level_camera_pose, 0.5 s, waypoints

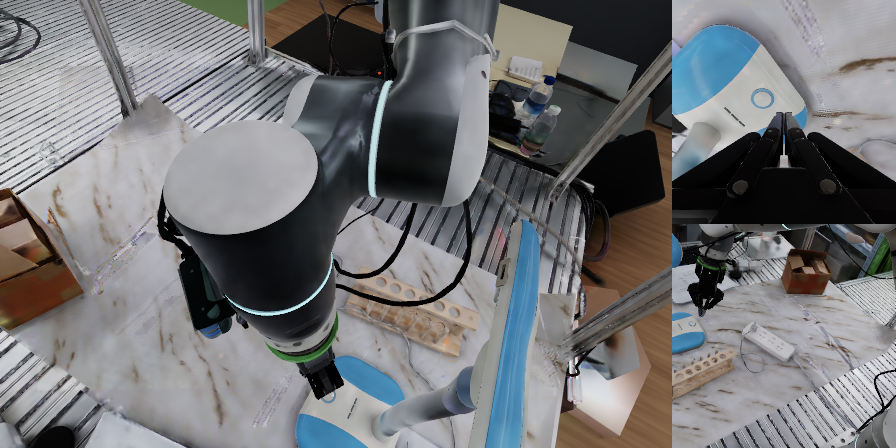R 45 600 163, 20 98 -1, -45 10 89, 0. Camera 692, 9 79 60, 99 -12 0
R511650291520598499455510589000

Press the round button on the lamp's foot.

R516659286527596501450513586000
